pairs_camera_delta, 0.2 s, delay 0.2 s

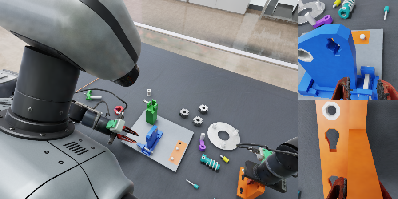R 339 275 571, 0 66 75, 90 32 -29, 14. L -57 145 666, 90 42 12, -33 84 -43, 20. Camera 696, 0 -66 -76

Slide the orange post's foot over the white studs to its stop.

R: position x=-93 y=-65 z=+7 rotation rx=+1.1 ry=+1.2 rz=+0.3 grip=-14 | L: position x=+0 y=+0 z=+0 rotation rx=+0.1 ry=+0.1 rz=+0.0 grip=-1
